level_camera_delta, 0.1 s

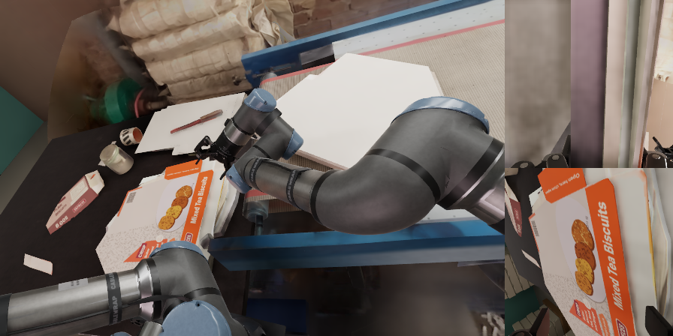R -395 652 599, -80 59 -10, 59 75 -30, 88. L -524 789 339, 19 20 96, -3 -98 21, 53. Camera 899, -27 73 63, 94 35 0

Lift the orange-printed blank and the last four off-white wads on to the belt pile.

R500500500 L483495514501501499461
